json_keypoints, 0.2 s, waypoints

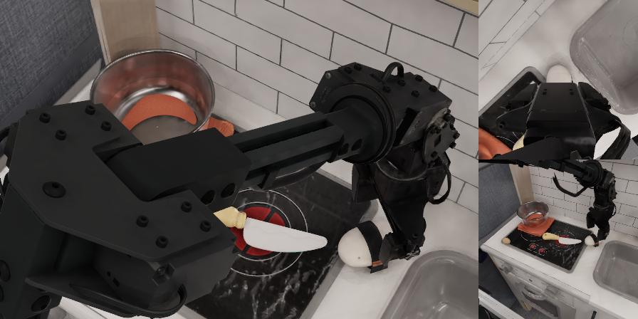R 379 -91 52, 1 1 -100, -65 -76 -1, 56. Camera 43 -174 616, 47 32 -82, 56 -83 0
{"arm": {"points": [377.7, -91.6, 171.6, 404.0, -61.8, 52.2, 354.9, -119.8, 51.1]}}

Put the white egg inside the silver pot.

{"arm": {"points": [377.2, -89.3, 163.1, 402.5, -60.0, 43.3, 353.3, -117.9, 42.9]}}
